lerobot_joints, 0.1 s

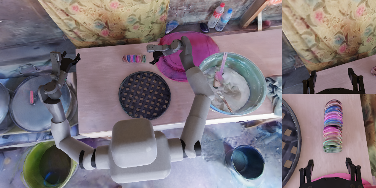R joints 80 30 -78 -43 25 2 68, 617 -138 93, 21 61 -77, 97 -3 24, 72. L joints -27 44 -8 -109 -49 61 -7, 570 332 300, 94 -24 -25, -25 -97 -3, 72. Camera 33 -23 1135, 29 -2 -96, -10 -99 -1
{"right_j1.pos": 80.0, "right_j2.pos": 29.8, "right_j3.pos": -78.2, "right_j4.pos": -43.5, "right_j5.pos": 25.2, "right_j6.pos": 2.2, "right_j7.pos": 68.3, "right_grip.pos": 100, "left_j1.pos": -27.4, "left_j2.pos": 44.4, "left_j3.pos": -8.4, "left_j4.pos": -109.2, "left_j5.pos": -48.9, "left_j6.pos": 61.2, "left_j7.pos": -6.7, "left_grip.pos": 100}

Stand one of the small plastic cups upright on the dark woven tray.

{"right_j1.pos": 79.9, "right_j2.pos": 29.5, "right_j3.pos": -78.3, "right_j4.pos": -43.1, "right_j5.pos": 25.2, "right_j6.pos": 2.0, "right_j7.pos": 68.1, "right_grip.pos": 100, "left_j1.pos": -27.4, "left_j2.pos": 44.4, "left_j3.pos": -8.4, "left_j4.pos": -109.2, "left_j5.pos": -48.9, "left_j6.pos": 61.2, "left_j7.pos": -6.7, "left_grip.pos": 100}
